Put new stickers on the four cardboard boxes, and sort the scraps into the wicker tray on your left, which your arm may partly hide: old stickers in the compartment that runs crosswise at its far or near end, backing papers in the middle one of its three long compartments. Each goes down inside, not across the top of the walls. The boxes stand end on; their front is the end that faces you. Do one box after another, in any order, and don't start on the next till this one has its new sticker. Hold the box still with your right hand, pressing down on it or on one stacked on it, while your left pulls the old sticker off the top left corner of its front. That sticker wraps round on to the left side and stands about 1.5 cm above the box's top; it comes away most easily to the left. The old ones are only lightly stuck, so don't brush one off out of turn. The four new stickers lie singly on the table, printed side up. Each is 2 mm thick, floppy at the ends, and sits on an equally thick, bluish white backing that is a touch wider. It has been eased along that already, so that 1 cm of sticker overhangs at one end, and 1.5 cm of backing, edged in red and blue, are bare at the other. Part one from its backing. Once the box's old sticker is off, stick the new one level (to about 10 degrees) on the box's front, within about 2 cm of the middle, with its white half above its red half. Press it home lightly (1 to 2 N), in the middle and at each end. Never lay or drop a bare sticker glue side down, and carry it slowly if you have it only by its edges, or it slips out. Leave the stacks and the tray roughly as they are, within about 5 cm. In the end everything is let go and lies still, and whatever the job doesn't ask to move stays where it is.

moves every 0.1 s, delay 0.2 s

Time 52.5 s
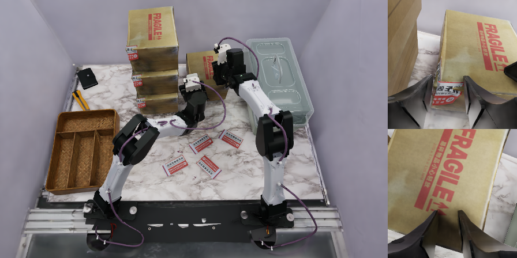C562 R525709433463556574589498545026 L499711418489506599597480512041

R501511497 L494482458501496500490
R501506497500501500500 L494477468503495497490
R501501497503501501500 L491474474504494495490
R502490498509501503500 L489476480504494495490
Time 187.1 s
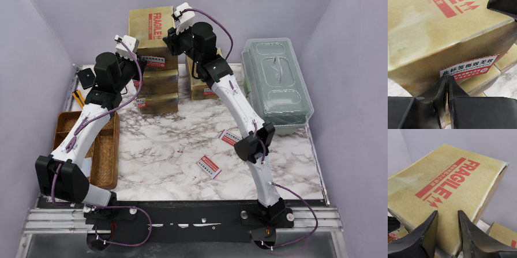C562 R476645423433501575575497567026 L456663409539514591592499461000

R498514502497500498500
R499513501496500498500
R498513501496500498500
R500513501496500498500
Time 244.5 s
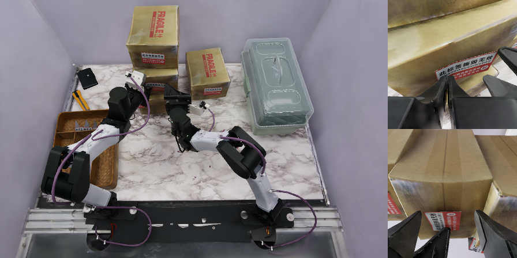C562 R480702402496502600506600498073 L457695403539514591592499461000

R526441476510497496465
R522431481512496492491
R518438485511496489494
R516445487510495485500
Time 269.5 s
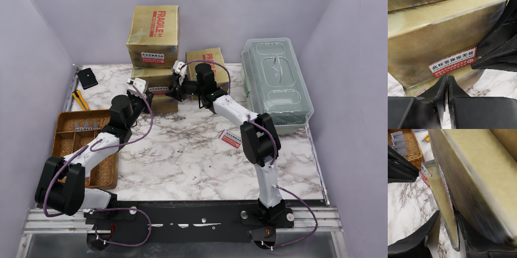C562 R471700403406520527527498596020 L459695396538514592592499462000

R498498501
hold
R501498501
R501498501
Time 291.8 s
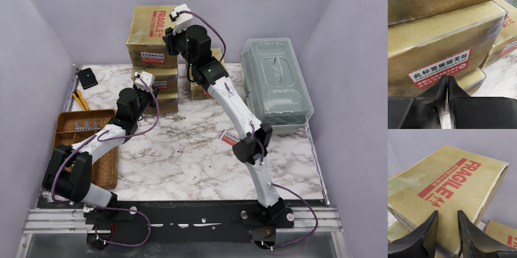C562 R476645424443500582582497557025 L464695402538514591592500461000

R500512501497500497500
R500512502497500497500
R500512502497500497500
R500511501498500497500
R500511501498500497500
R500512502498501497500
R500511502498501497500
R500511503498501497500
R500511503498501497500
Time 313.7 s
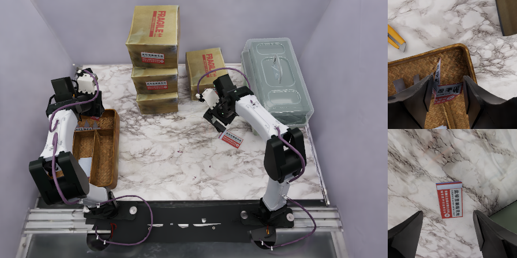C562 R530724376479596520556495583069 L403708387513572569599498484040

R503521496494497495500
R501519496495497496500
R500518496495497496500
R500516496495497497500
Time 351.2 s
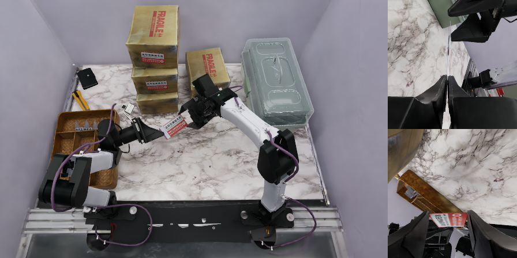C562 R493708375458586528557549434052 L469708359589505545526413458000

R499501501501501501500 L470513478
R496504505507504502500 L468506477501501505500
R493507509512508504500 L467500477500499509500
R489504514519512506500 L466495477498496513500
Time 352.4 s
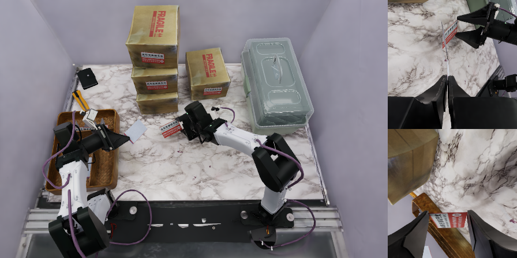C562 R488724379465568565537573443052 L434701351566531568563428472000

R485486530530520513500 L470508471488491514500
R488489528529520512500 L469506475490491514500
R489487525530520513500 L468504477492491514500
R490483524530521513500 L468505479492490514500
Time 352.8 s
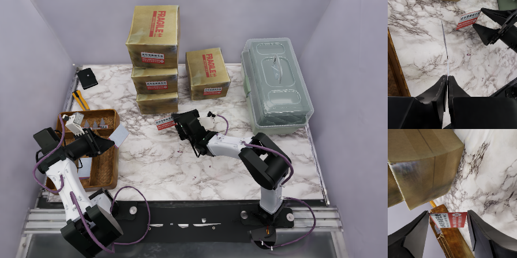C562 R483726384473547584525588459052 L422701345549547574578439487000

R491482522531521513500 L467506480492490514500
R492481520530520512500 L467506481493490514500
R491476521530519512500 L465506482494490514500
R492469522525515512500 L465506483494490514500
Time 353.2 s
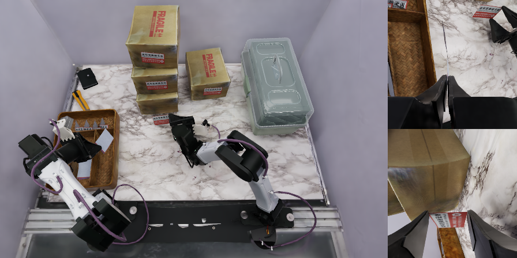C562 R480733388485526595515596476052 L411702340530557576588452501000

R495466520519511511500 L468506485495491514500
R499467515514508508500 L476505488496493511500
R499471513510505506500 L479504490497494509500
R498480512507503504500 L481504492498495508500
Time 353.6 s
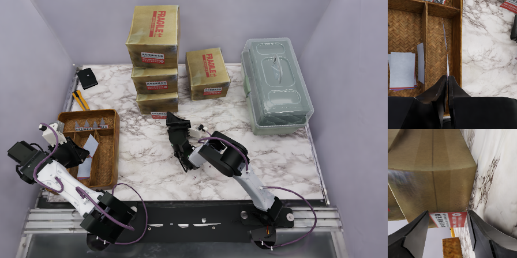C562 R477731393494508599506600492052 L401704336513564575592465514000

R498488511504502502500 L482505493498495507500
R497490510503501501500 L484505495498496506500
R498491510503501501500 L487505495498497505500
R499491509503501501500 L491506496499498503500
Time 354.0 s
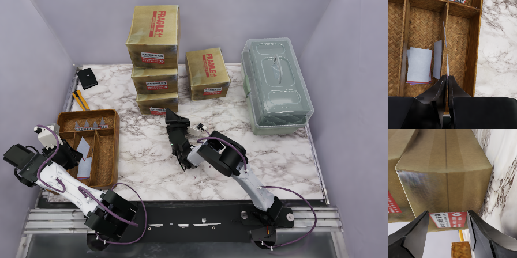C562 R477729394495505600503600495052 L395705335503566575594473520000

R499492510 L492506495499498502500
R499492510 L493507495499498502500
R498490511503501501500 L493509495498498502500
R498490511503501501500 L494509495
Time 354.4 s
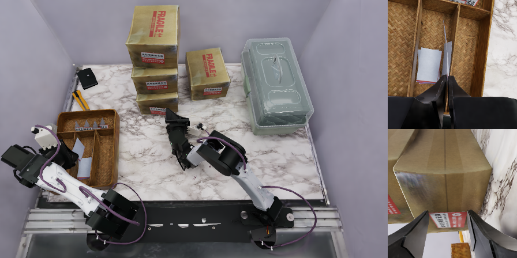C562 R477729395495505600503600495052 L392704334498567574595478523000

R498490509 L496508496
R498491508 L498507497
R499491507 L500506497
R498491507 L501506498
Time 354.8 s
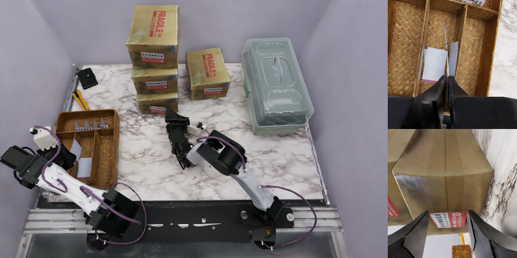C562 R477729396496504600502600496052 L391705333495567574595481525000

R498491507 L502506498
R499492506 L502506498
R500494504 L502506498
R500497501 L502504498
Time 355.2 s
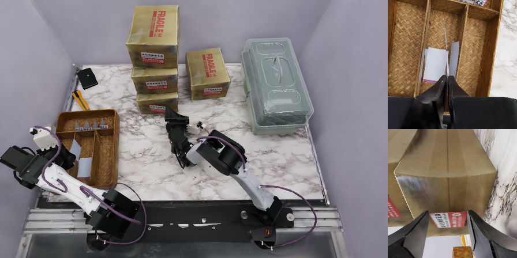C562 R476728397497503600502600497052 L390705333494568574595481525000

R499498500 L502502499
R498499499 L502501500
R498499499 L503501501
L503501501
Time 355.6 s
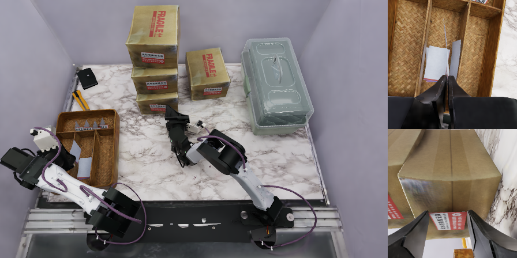C562 R477727398497502600503600498052 L390706333494568573595482525000

L503500501
L503500501
L503499501
L502499501
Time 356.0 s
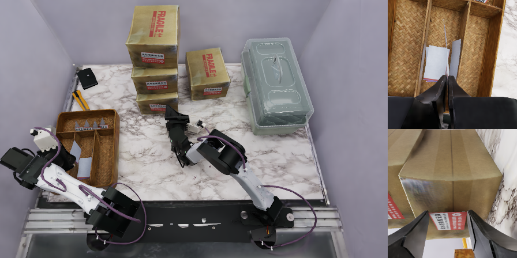C562 R477727398497502600502600498052 L390707332495568573595481525000

L502499501
hold
hold
hold
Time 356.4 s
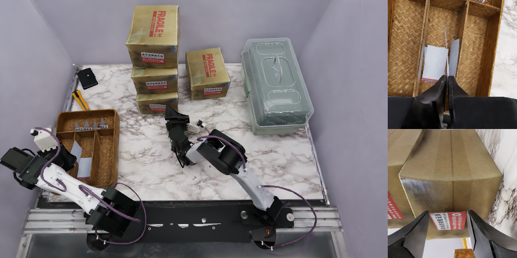C562 R477727398497502600502600498052 L391706333496568573595480524000

L500507500501499501500
R500500501 L499513499
L498526499
R500500502 L494532500502499503500
L491531501502498505500
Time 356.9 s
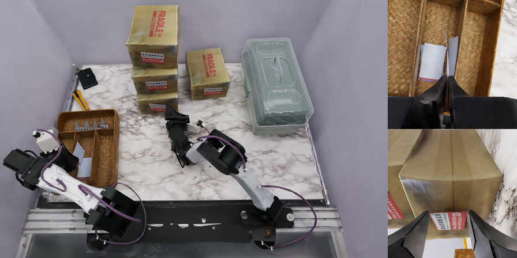C562 R476727398497502600502600498052 L392712332498569572594477525000

R500501502 L489526501503498506500
R500502502 L487512503503499507520
R500502502 L487502503503499507520
R500503502 L488490504503499506517
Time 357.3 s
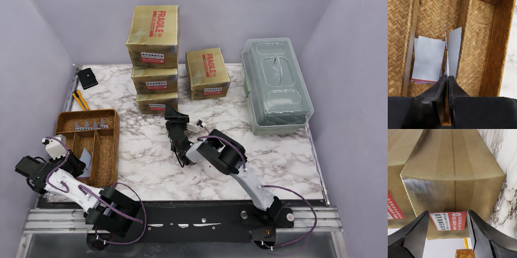C562 R476726398497502600502600498052 L393723331499569572594475525002

R501503501 L490484503502499505500
R501503501 L500474509504501505480
R501503501 L508464516506503505480
R501502501 L508468515506503505489
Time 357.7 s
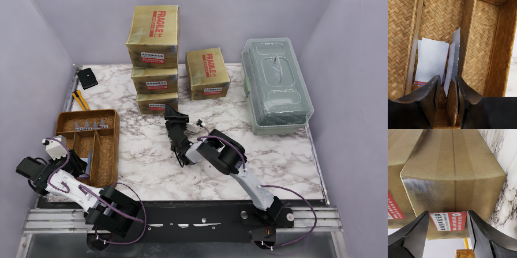C562 R476726398497502600502600499052 L392721332497568573594477525012

R501502501 L516475520507504504500
R501502501 L521483524508503502500
R501502501 L527486530510504502500
L515492522507501503500
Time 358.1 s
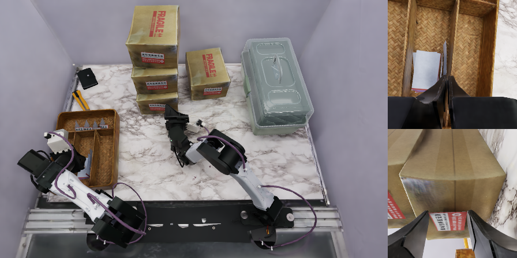C562 R476726398497502600502600498052 L398714337501563578597479515000

L510493523508498503500
L509493528508497504500
L517495533510500505500
L509491527510498505500
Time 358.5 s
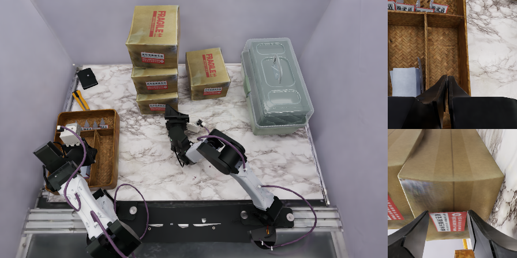C562 R476727398497502600502600498052 L408713344509557582597478504000

L504489529512495505500
L505488533513495505500
L516490538515499506500
L509489532513497505500
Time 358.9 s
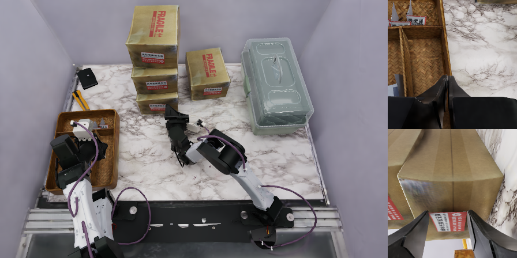C562 R476727398497502600502600498052 L417714351515552584598479496000

L505489534514495505500
L507488538515495504500
L515490542517498504500
L511489534515497503500
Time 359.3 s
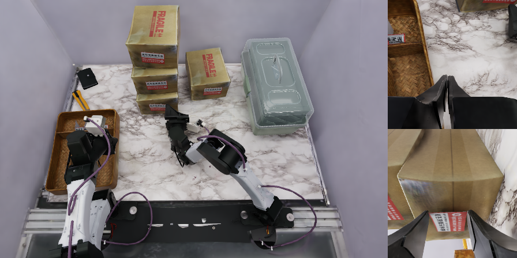C562 R476727398497502600502600498052 L424716357520547586598482487000

L509486536517496503500
L511483539519497503500
L518484544521499503500
L513485536518498502500
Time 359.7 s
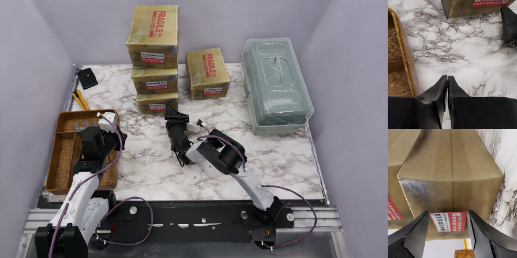C562 R476727398497502600502600498052 L432719365524543587597485480000

L512485536518498501500
L514480538521498501500
L522480544524501501500
L517481535520499500500
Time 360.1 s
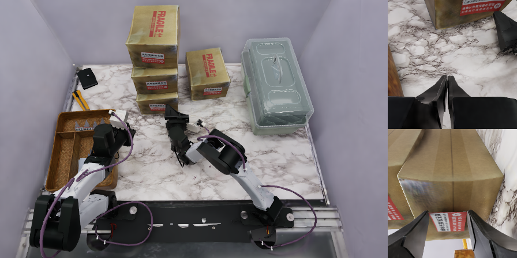C562 R476727398497502600502600498052 L439723372530538588595488473000

L515481535521499500500
L515473537524499500500
L519477539523500500500
L516480536520500501500
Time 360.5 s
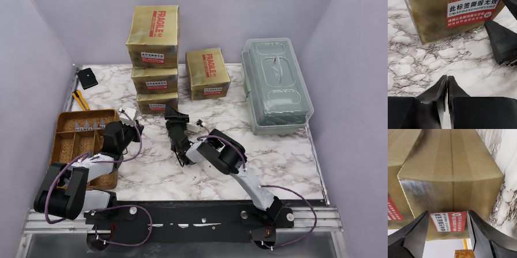C562 R476727398497502600502600498052 L447728379535532588594490466000

L512469538522499500500
L508462538522498499500
L507464535520497499500
L505470529517497499500
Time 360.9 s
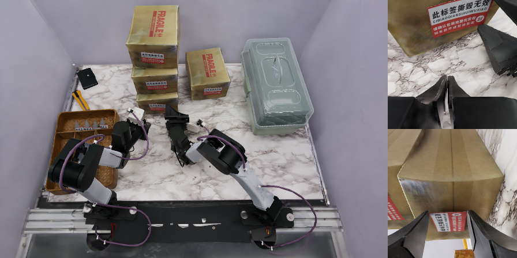C562 R476727398497502600502600498052 L452732385539528588592494461000

L505473525515497499500
L503475524513497499500
L501475521512497500500
L500474521512496500500
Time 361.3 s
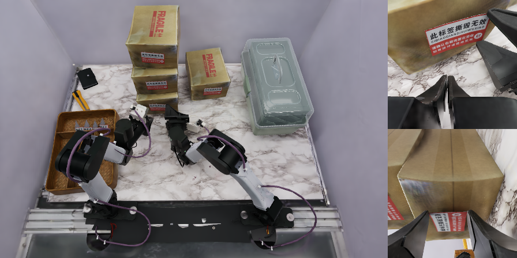C562 R476727398497502600502600498052 L454731389540524588591495460000

L499475521511496500500
L498477522510496500500
L498478520510496499500
L497479517509496499500
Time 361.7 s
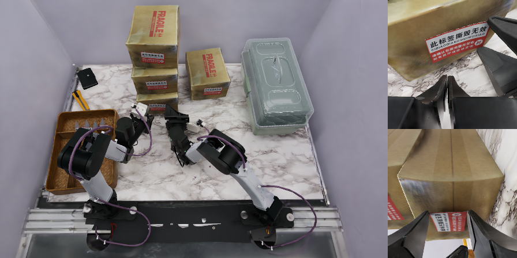C562 R476727398497502600502600498052 L455730391540522589591496459000

L497480514509496500500
L497479513509496500500
L497478513509496499500
L496478514509496499500
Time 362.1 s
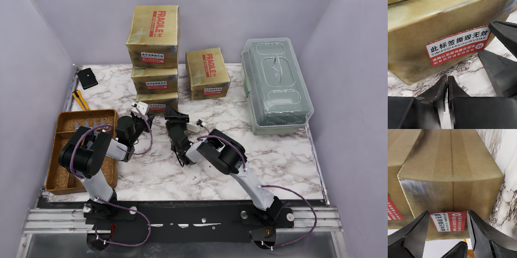C562 R476727398497502600502600498052 L455730392540522589591497459000

L496480512508496499500
L497485509506497500500
L497492504503497500500
L498497502
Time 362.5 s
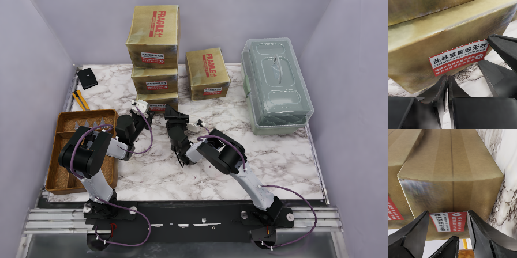C562 R476727398497502600502600498052 L455726395540516590592498460000

L498499500
hold
hold
hold
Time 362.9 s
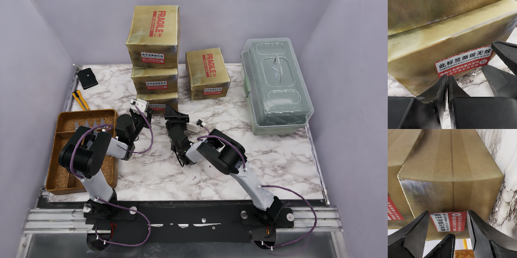C562 R476727398497502600502600498052 L454725395537515592593499462000

L501500501
L501499503
L500500505
L500500508
L500503507
L501506505
L500510504497501501500
